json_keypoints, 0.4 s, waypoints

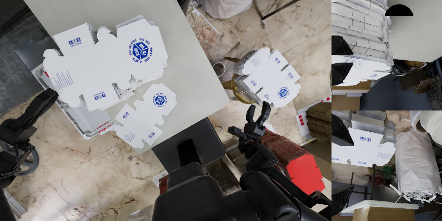R 48 -516 6, 53 -71 -46, 25 -39 89, 75. L 574 201 289, 36 -82 -45, 11 -44 89, 15. Camera 435 -162 781, -21 12 -97, -51 -86 0
{"right": {"points": [-15.0, -430.4, 61.4, 36.4, -497.1, -36.4, 60.2, -534.5, 48.0]}, "left": {"points": [531.0, 298.8, 342.4, 576.1, 193.0, 304.1, 572.2, 208.2, 273.2]}}

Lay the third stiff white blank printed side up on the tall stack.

{"right": {"points": [-15.0, -430.4, 61.4, 36.5, -497.1, -36.4, 60.3, -534.4, 48.0]}, "left": {"points": [534.4, 289.3, 363.4, 576.6, 187.9, 310.9, 571.5, 211.4, 277.5]}}
